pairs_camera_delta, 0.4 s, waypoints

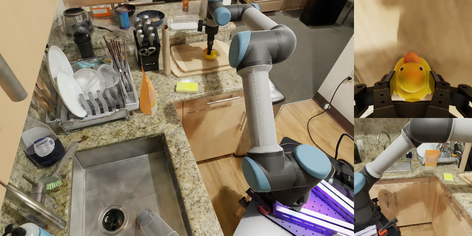R 192 -406 1279, -1 68 74, 11 -73 67, 45. Camera 754, 0 -68 -74

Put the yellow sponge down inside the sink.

position x=-1 y=-22 z=-31 rotation rx=+0.1 ry=+0.0 rz=+0.0 grip=+10
